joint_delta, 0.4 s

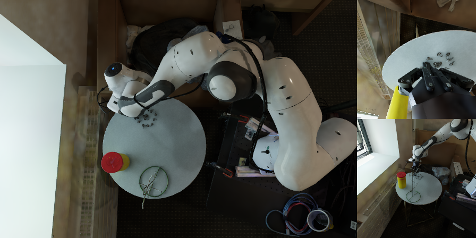R joints -36 66 35 -89 -23 132 -117, 621 -3 -67, -17 31 -93, -88 -47 0, 11. Camera 370 111 1011, 4 -15 -99, -96 -29 0

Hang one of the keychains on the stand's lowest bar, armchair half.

R470456522458506493516513
